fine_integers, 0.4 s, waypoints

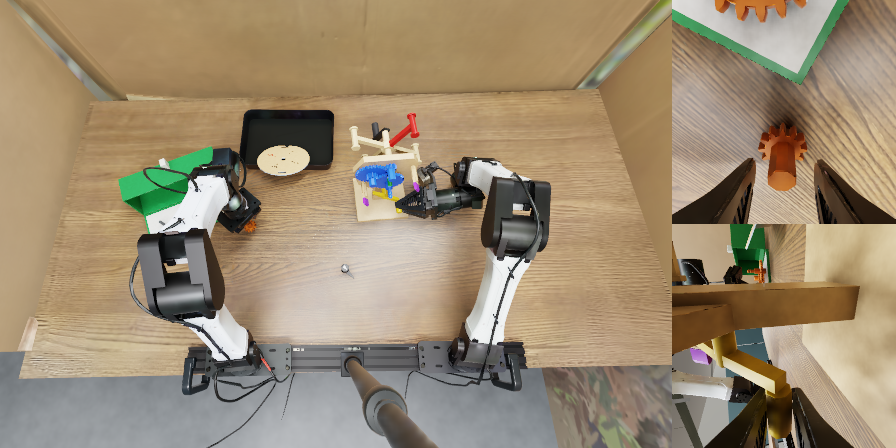R 366 -126 65, -5 97 -23, 1 -23 -97, 14. L 341 275 40, 0 -1 -100, 75 -66 0, 37. Camera 33 34 893, 33 1 -94, -1 -100 -1
36590,-12641,6530,-17996,-404,342,1445,34050,27491,4010,28561,12904,-111,3677

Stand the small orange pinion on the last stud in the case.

36597,-12653,6528,-17997,-412,354,0,33865,27571,3633,28803,12640,-143,3790
